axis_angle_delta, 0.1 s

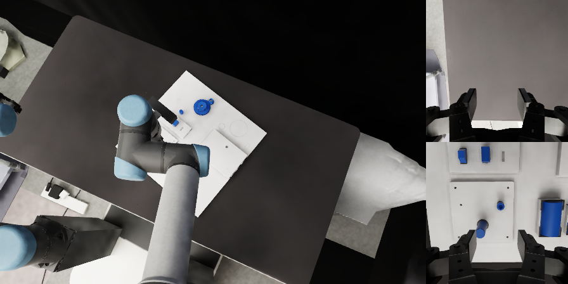R 436 36 127, 0 0 -100, -30 -96 0, 45. L 350 480 185, 0 0 -100, 0 -100 0, 44. Camera 269 -231 1130, 22 9 -97, 39 -92 0

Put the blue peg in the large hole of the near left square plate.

right position: 0.1 -7.0 8.8; rotation: 0.62 -0.25 -0.75 0.1; gripper: 4.5
left position: 0.0 0.0 0.0; gripper: 4.4
